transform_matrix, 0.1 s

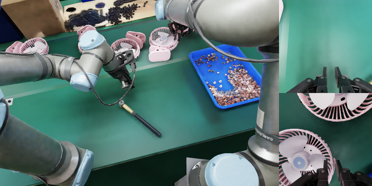R 698 -175 71, 2 10 -100, -20 -97 -10, 20. L 369 35 73, 9 -35 -93, -95 -30 2, 19. Camera -76 -102 738, 51 12 -85, 12 -99 -7
right matrix: 0.979 -0.202 0.021 0.698 -0.203 -0.975 0.096 -0.175 0.001 -0.098 -0.995 0.071; gripper: 0.020
left matrix: 0.290 -0.953 0.092 0.369 -0.887 -0.304 -0.348 0.035 0.359 0.020 -0.933 0.073; gripper: 0.019

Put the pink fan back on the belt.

right matrix: 0.979 -0.201 0.023 0.699 -0.202 -0.975 0.096 -0.178 0.003 -0.099 -0.995 0.111
left matrix: 0.290 -0.953 0.091 0.369 -0.887 -0.303 -0.349 0.035 0.360 0.020 -0.933 0.073; gripper: 0.020
